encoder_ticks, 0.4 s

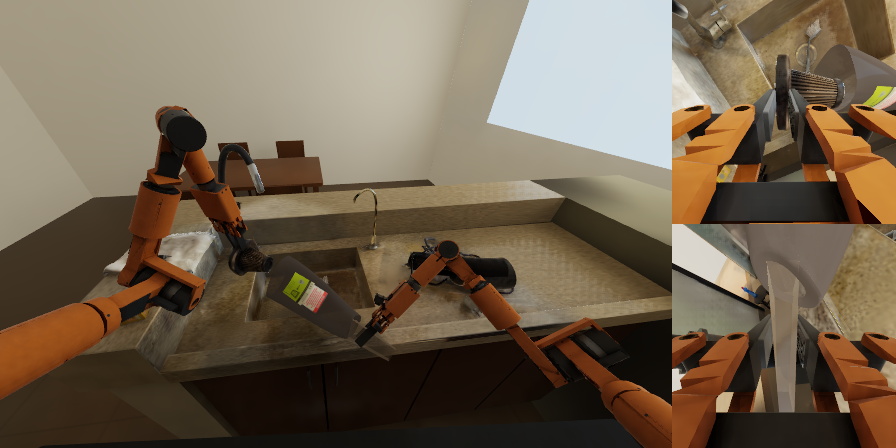R joints 147 -70 -128 -73 98 102 -17, 363 -76 211, -34 70 -63, 76 -19 -62, 21. L joints -152 -95 118 -96 -36 140 -28, 534 257 405, 15 -5 -99, -38 -92 -1, 13. Torso joints 90. Base. Camera 53 0 792, 83 -2 -56, -3 -100 -1
3722,1250,596,1216,3163,3204,1852,21,316,971,3385,955,1638,3644,1731,13,90,0,0,2048

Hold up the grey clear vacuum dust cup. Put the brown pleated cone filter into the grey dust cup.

3712,1278,582,1229,3233,3181,1780,0,316,971,3385,955,1638,3644,1731,0,90,0,0,2048
